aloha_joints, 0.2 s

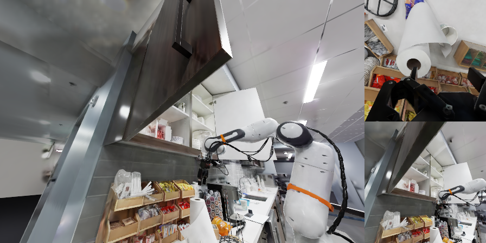R joints -8 -24 3 -129 5 118 -16, 481 -22 385, 20 4 -98, -15 99 1, 88. Camera 50 755 483, 58 -71 40, -79 -62 4
[-0.134, -0.423, 0.055, -2.260, 0.093, 2.057, -0.272, 1.00]

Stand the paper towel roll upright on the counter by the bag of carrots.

[-0.139, -0.415, 0.052, -2.241, 0.083, 2.051, -0.268, 1.00]
